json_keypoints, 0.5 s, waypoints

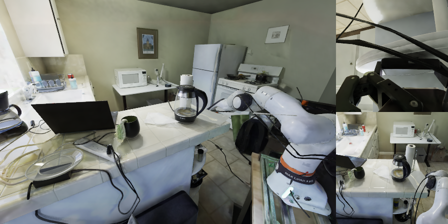R 609 -380 17, 64 50 -58, -61 79 2, 84. Camera 269 674 771, 46 -79 -42, -86 -51 1
{"arm": {"points": [532.2, -440.3, 86.9, 640.5, -421.1, 16.4, 577.5, -338.9, 18.1]}}

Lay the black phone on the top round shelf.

{"arm": {"points": [543.0, -435.6, 82.0, 639.0, -401.6, 11.1, 600.7, -351.6, 11.2]}}
